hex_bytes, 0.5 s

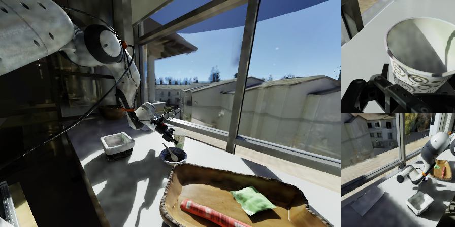R 63 331 654, 83 48 -27, -30 -2 -95, 83. Camera 388, 0 22 97, 100 -2 0

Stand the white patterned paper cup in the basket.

7FB8037FF8008008000F2
